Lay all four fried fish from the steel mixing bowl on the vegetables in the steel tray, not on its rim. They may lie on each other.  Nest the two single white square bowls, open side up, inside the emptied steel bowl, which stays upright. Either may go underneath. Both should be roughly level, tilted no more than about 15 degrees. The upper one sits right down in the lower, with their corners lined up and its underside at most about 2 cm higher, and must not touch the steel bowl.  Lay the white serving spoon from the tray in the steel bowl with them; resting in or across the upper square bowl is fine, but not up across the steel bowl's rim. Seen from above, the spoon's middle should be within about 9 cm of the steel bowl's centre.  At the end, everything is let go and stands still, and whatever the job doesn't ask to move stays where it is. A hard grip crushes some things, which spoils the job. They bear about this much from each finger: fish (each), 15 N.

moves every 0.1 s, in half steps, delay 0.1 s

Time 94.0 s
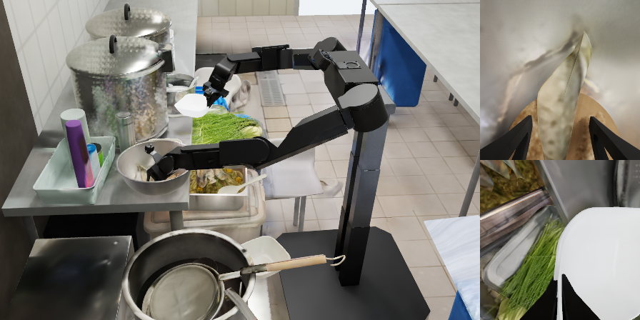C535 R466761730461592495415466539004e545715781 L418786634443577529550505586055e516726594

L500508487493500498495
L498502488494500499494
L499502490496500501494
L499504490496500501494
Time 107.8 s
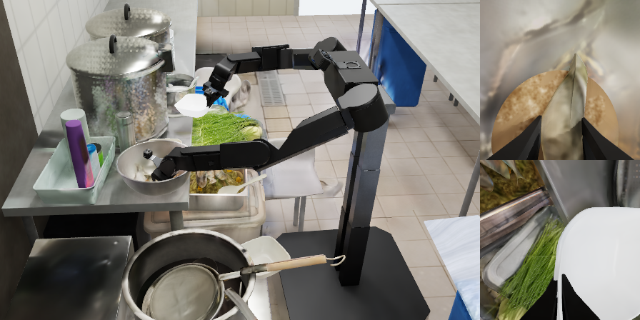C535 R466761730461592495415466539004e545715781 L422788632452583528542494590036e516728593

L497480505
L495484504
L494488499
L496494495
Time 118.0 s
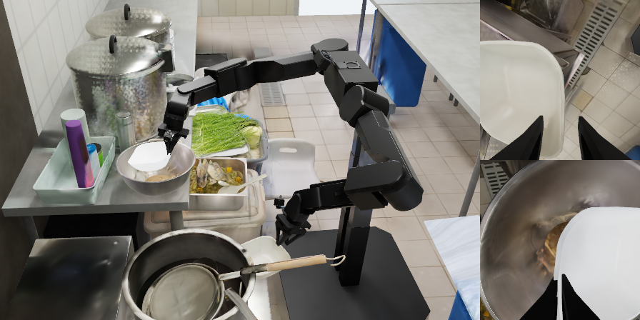C535 R438755626478595479403480515004e498697693 L534786547464593490581536547034e599693513

R499576506 L499530498503500497467
R501562507 L503516503503500497467
R504554505 L504506502500498497482
R508554504501502494497 L504506502
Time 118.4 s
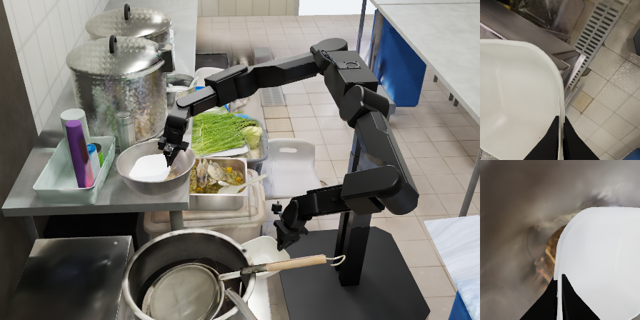C535 R436767626478595480403481515004e499701688 L533790546464593490580536547004e598696513

R510546502 L505506503
R508538504 L505506503
R507526502 L505506503
R507520502 L505506503
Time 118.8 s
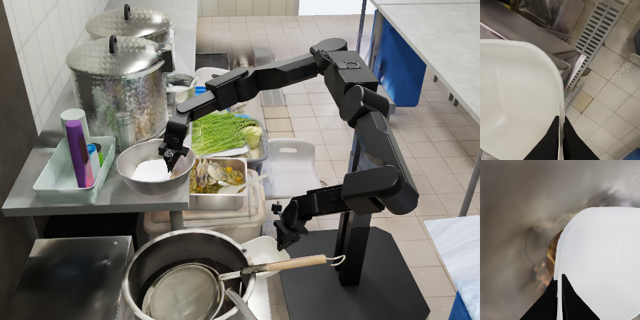C535 R437772626479596480403482516004e500703685 L533790546464593490580536547004e598696513

R508518501502500496527 L505490503
R508516501503500497527 L505474503
R508514501502500499520 L511442507
R508514501 L515412511
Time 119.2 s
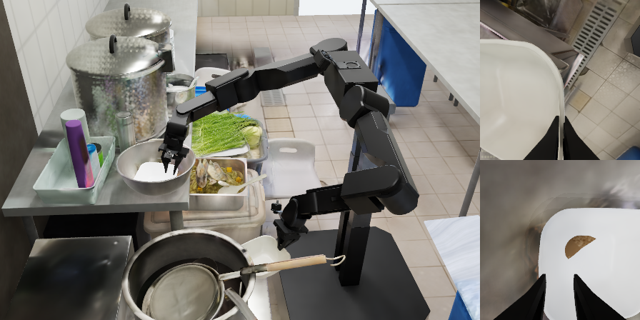C535 R437773626479596480403482516028e500703685 L534789547468594490581533549004e598695514

R508516504 L506404508498504507497
R504514505 L492408506499504511498
R501506507 L494446508501502507498
R498502507 L493472504498502507498
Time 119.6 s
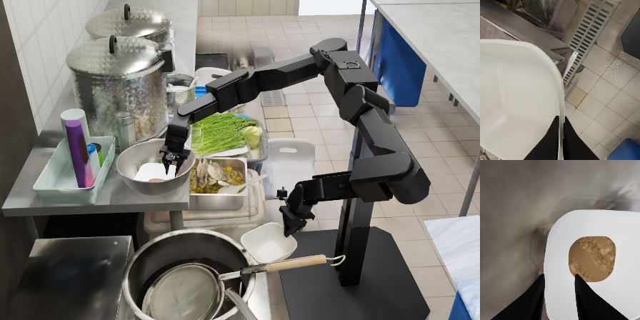C535 R438774626480596480403483515029e500704685 L538776548468594491582532548003e604686514

L491484502
L493484501
L493486501
L492486499
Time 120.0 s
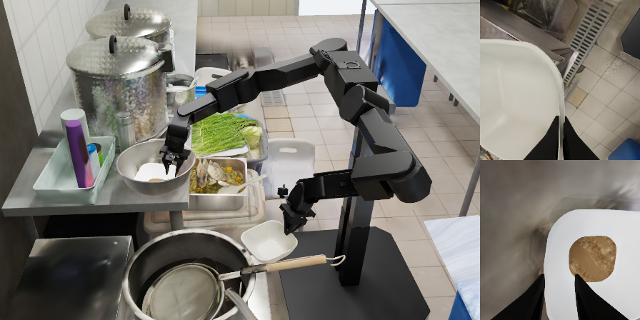C535 R438774626480596480403483515029e500704685 L538775549468594491582532548003e604685514

R498500504 L493486498
L495490497
L496494498
hold
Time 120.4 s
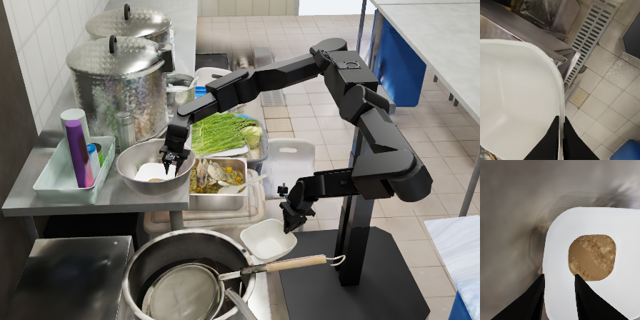C535 R438774626480596480403483515029e500704685 L537774549466594491581534548003e605684514

hold
hold
hold
R503478503
R508458506
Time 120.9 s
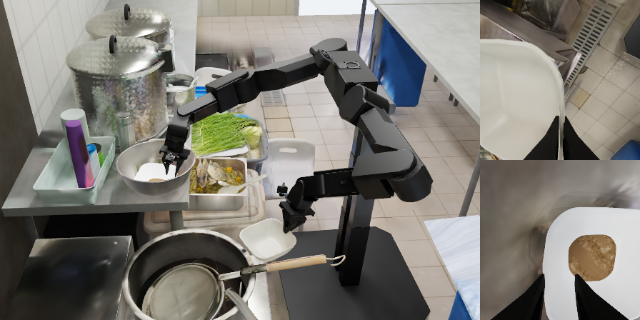C535 R438774627480596481403482515029e500704686 L537773549466594491581534547003e605684514

R507430502 L495486522502504499498
R505414496 L489470546500508497498
R516388497493504504511 L477448582503512500498
R532372504490512503511 L470440611507518502498
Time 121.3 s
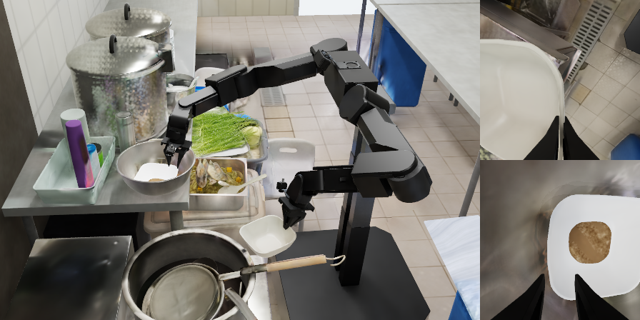C535 R440765630481597483403484518032e499703696 L537769551468594488582534545003e604686514

R573416528484520503505 L467432626508524501498
R604456538481530503500 L467428623506524501498
R640496540480528498500 L453430622507524505498
R653510539482528497500 L451434622507524502498
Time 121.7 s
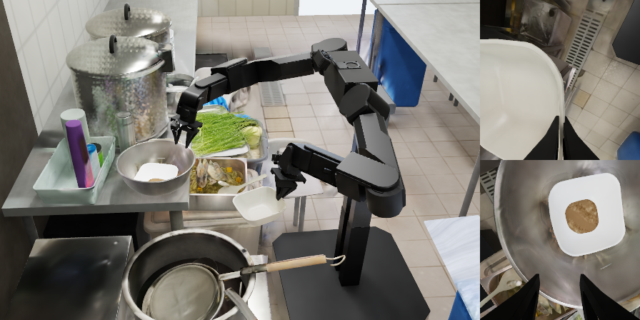C535 R451751639475595480411486544040e500706718 L531755573469595493588531535003e592697514

R647504539482528500500e531538591 L433442613506524501498
R634500536480528501500e529520575 L418450608506526501498
R627524540484530500500 L405466579497522497498
R628550534483534498500 L391482570501518494498
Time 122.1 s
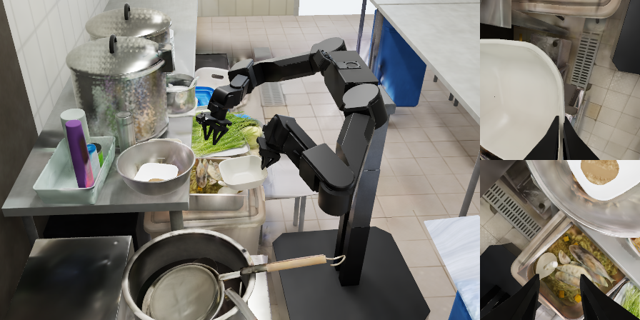C535 R475753650469592477429494571040e506717735 L517742595467594502593532519003e564701521

R625582526484534493500 L385498562501516492498
R612586519484532493500e527562501 L373500551501512494498e402466566
R597598513485534494500e530568493 L368504545501512494498e410454570
R587604516488532495500 L368502535496512493498
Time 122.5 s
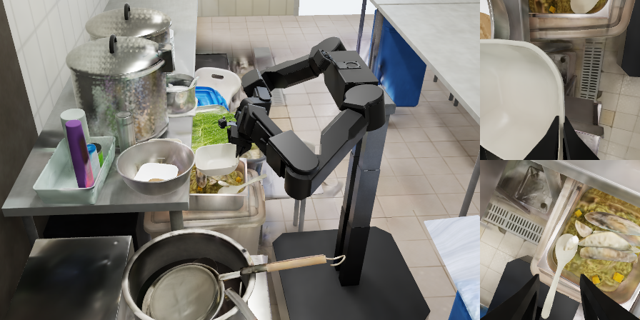C535 R495769656462589475455506589040e514732739 L495741608470595507595530505003e543697534

R583608509487532490500 L367508540499510493498
R578600506488530492500 L367510543499508493498
R555566491489520496500 L364506540499508496498e422458607
R539548488491516495500e571576488 L363502539499508496498e425456617
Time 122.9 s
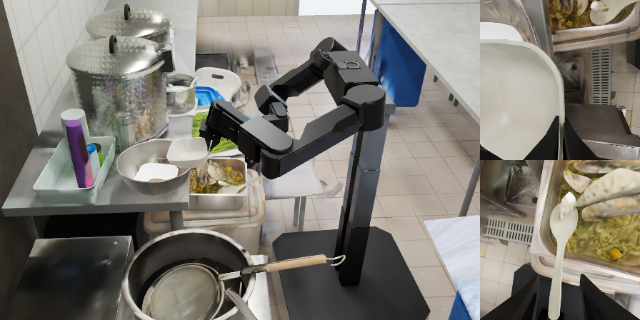C535 R511790662460589478478514597040e527750739 L471741618474596512596527491003e527691551

R508516488494510499500e546546490 L374498524495506497498
R504510489496504495500 L388502528502502496498
R493498488 L414502522502500496498
R493498488 L429496518502498496498
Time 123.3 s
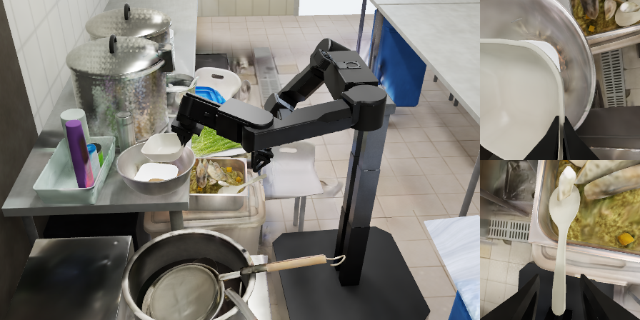C535 R514793661459589477483517597040e536759739 L449742625477597512595525480003e515686572

R498500488 L458492509
R498500488 L484494506504492499498
R498500491e507510489
R498500494e506508492
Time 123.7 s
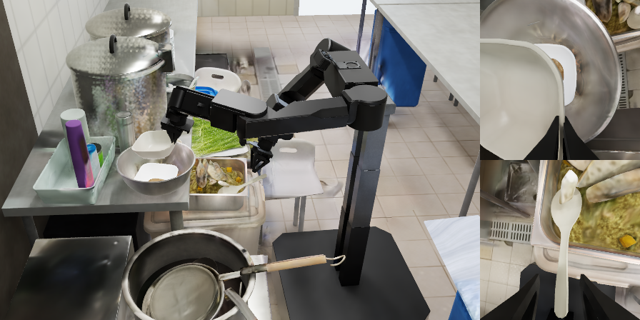C535 R513793660459588477483518597040e536760738 L442741628478597512595525480003e512684583

hold
hold
hold
hold
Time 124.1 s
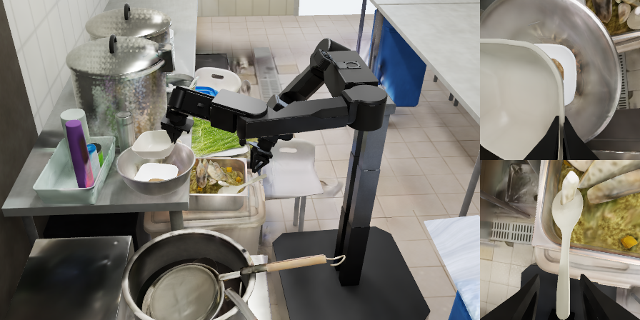C535 R513793660459588477483518597040e537760738 L442741628478597513595525480003e512684583

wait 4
R502522499506500498500 L496526501
R503542497512500495500 L493550501
R507558496515498493500 L495582504502498499498
R509562498514496491500e526526484 L493604501
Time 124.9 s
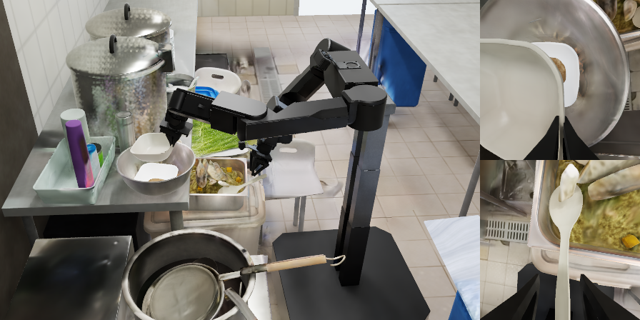C535 R513798659460590480484514598040e537761736 L440745627476596513595527481003e512686583

R507554502510500494500e535530492 L497598503499498498498
R504544507505504496500 L497582505
R498530504 L501564507
R497526505 L502552509
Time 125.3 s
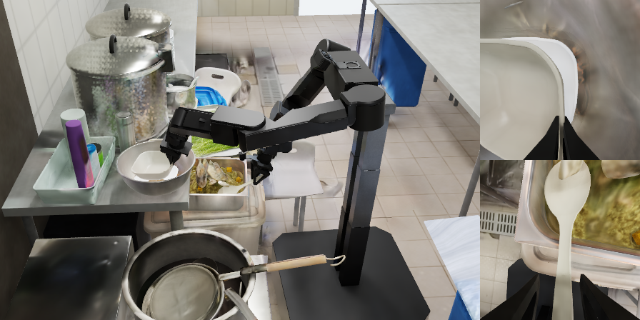C535 R514807659463592485482509598040e542766734 L439764626476596514595526483003e511695585

R503518503502502499460 L498540504
R503508503500502497460e519512497 L500538503
R500500500499500498476e517510499 L501530504
R502502499499502498486 L504530505
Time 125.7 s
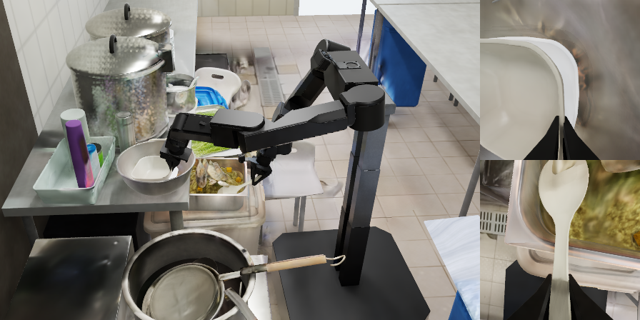C535 R514810659464592485482509598015e545767735 L439769626475596514595527483003e511697587

R502500499500502500486 L503520503
R503502500500502500486 L501510504
R500500500 L499506506497500500528
L499506506497500500528
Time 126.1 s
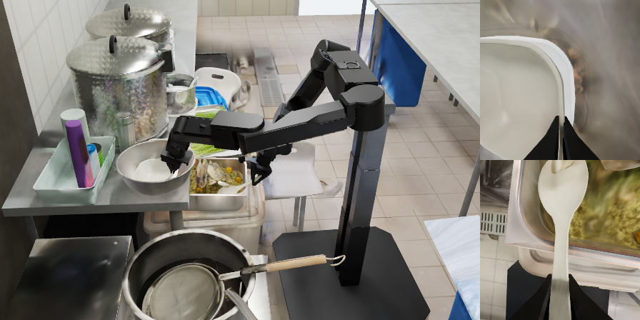C535 R514810659464592485483509598015e546768734 L439772626476596514595527483007e511699588

L502504506497502500520
L501504504
hold
hold
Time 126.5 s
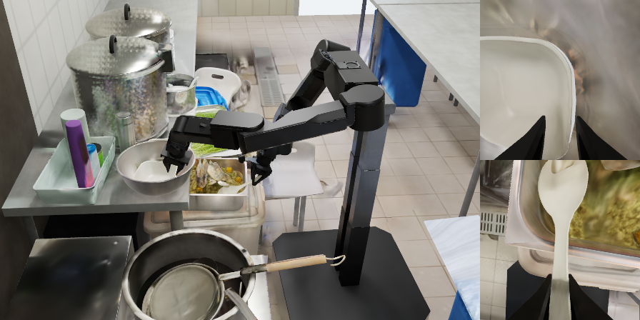C535 R514810659464592485483509598015e546768734 L439772627476596513595526483029e510699588

hold
R503490503499498493490
R504480505500498487490
R502470506498498486490
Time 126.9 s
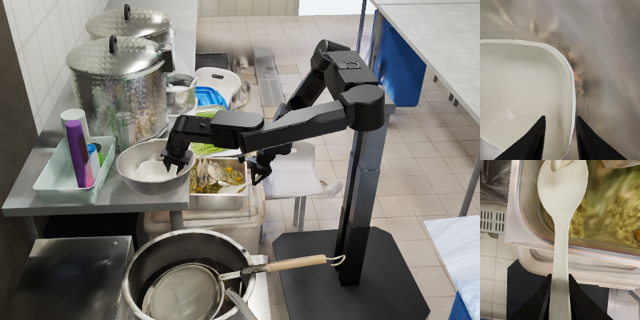C535 R515810660467593486484510598015e546768734 L439773627476596513595526482029e510699589

R501464504496496485490
R510456512494496487490
R520450517493496488490
R529448523491496489490
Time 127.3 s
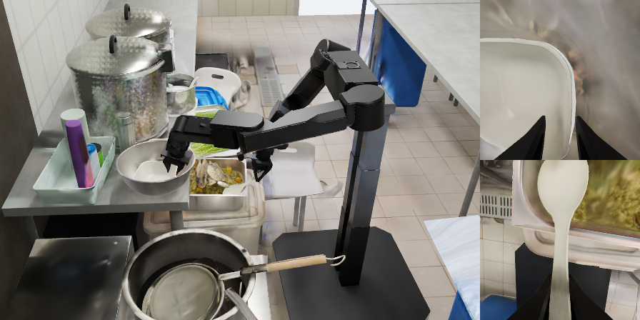C535 R518804660480596483484514598015e542765736 L439773627476596513595526482029e510699589

R538450523491496489490e481466539
R535448517487494506490e491474536
R527444514486494527490
R530446514484498534490
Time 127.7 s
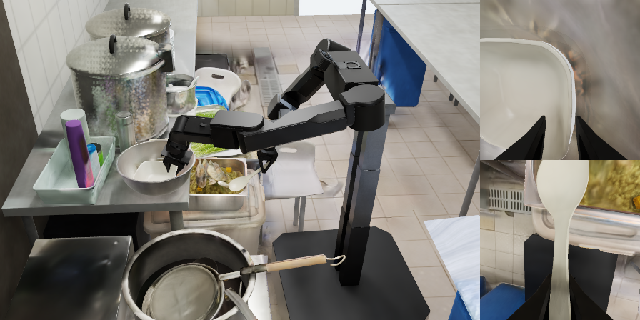C535 R524795663480595476483521596015e540761741 L439773627476596513595526482029e510699589

R537454510486496533490
R531466513489496525490
R522472510491496520490e556520524
R510484512497500513490e547516518
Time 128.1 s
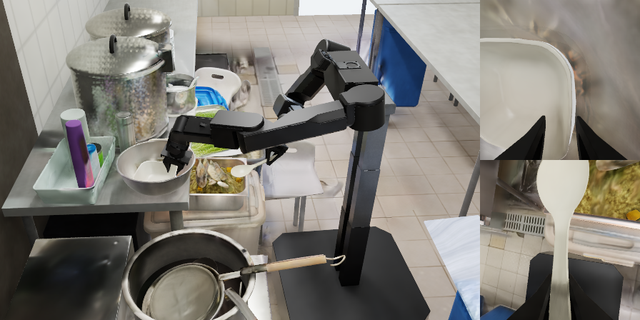C535 R528787663459585466476525594015e546763744 L439773627476596513595526482029e510699589

R510500512
R491492505
R491492505
R490492506
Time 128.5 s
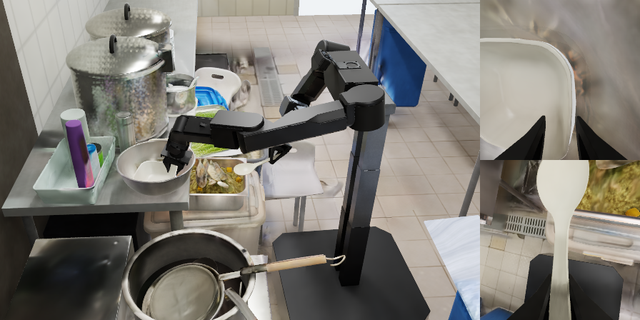C535 R531787664458584466476526594015e552766745 L439773627476596513595526482029e510699589

R491492505
R494494505
R498496504
R500498503
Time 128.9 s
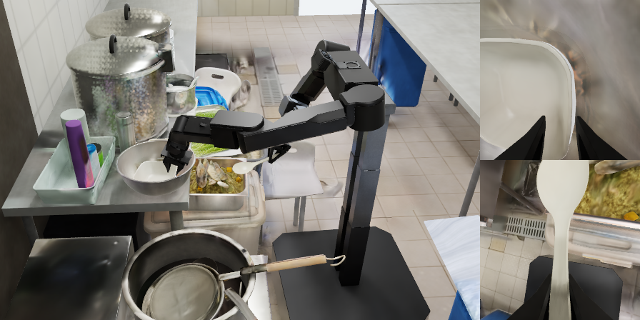C535 R530786664457584466476526594015e551765745 L439773627476596513595526482029e510699589

hold
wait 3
R482474497497500505490 L506478498
R466448494495500509490 L510456494
R443410488493500519490 L511428504506502501500
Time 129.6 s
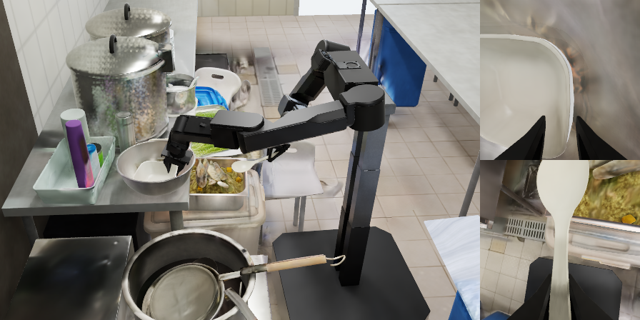C535 R528783665455583466476526594015e549764745 L440772627477597511595525482029e511698588

R434392480491498523490e457488473 L501406492
R422388469490496522490e455486467 L511384473504500505500
R418394464486504517490 L531380459
R393406456494500518490 L560416422
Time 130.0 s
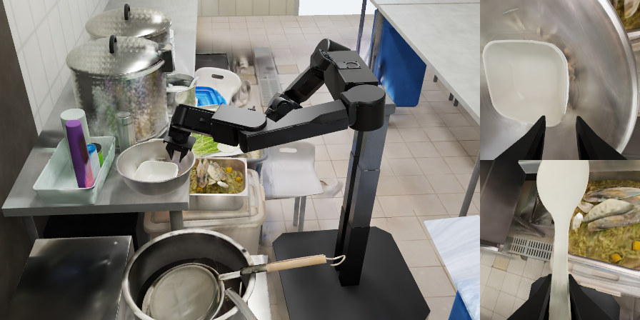C535 R514763663444574462473527593015e538758742 L444755625478597512596524483029e513693578

R379422452504498517490 L580446402
R375470450505506503490e456476453 L594464398
R369488443507506499490 L597470407
R356494446507510499490 L594474416
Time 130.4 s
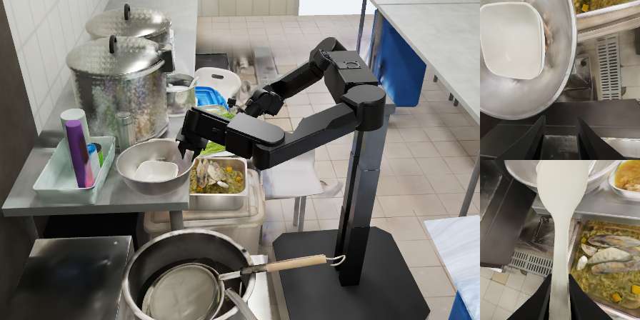C535 R491750654439570463469522592015e520744735 L458744605476596513595526484029e525690553

R359500446510508497490 L590476417
R360506445512510495490e450454430 L568478438
R360506445510510494490e449446423 L547480456
R367502450515508496490 L524486482
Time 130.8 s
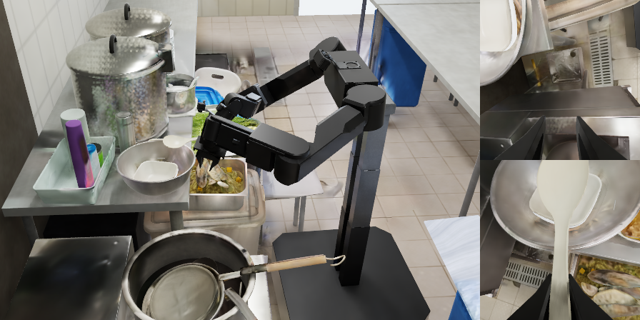C535 R464749644438572469471516595015e512738724 L473741589477596513595525484029e539689537

R381512451511508491490 L513492500
R408512462506506492490 L505492503
R430510475505506493490 L504492502
R464512485503504495490 L504494502
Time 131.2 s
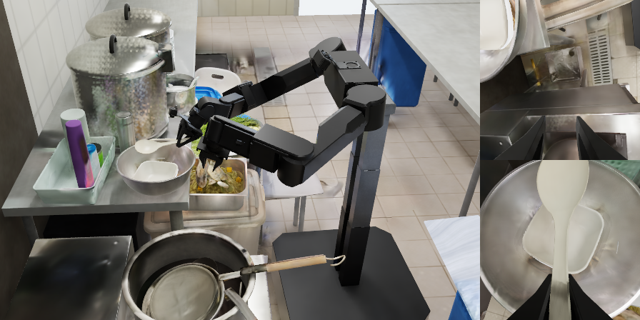C535 R443749636439575476474509596015e505730712 L475740588477596513595525483029e541688535

R490508488 L504492502
R504504486 L501494502
R506502482
R506502482
